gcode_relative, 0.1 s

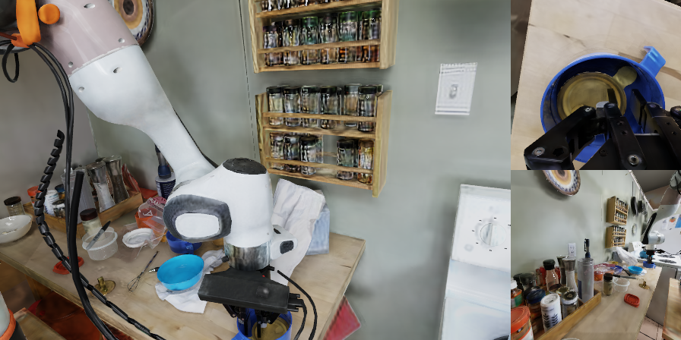R 325 -299 23, -2 3 -100, -30 95 3, 21. Camera -64 -601 547, 77 53 -36, 54 -84 -8

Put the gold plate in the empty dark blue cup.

G91 G1 X0.3 Y0.2 Z0.5
